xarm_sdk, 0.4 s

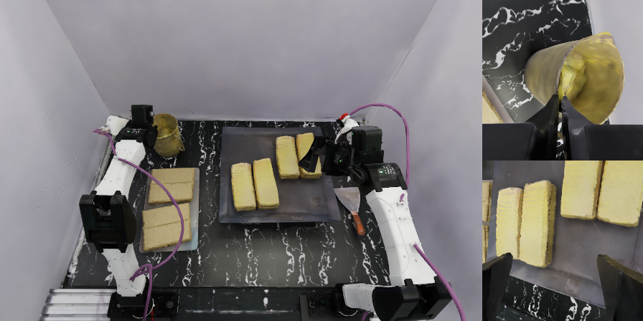R 354 -209 288, 67 37 -64, 14 -92 -38, 88. L 529 343 177, 60 43 -67, 80 -26 55, 3. Camera -82 31 985, 53 -2 -85, 0 -100 3
right.set_servo_cartesian([354.1, -209.3, 287.6, -149.5, -42.0, -12.9])
right.set_gripper_position(850)
left.set_servo_cartesian([529.0, 342.8, 176.6, 141.0, -29.8, 93.7])
left.set_gripper_position(32)

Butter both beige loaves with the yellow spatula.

left.set_servo_cartesian([514.0, 356.6, 250.7, 136.9, -27.6, 89.2])
left.set_gripper_position(0)
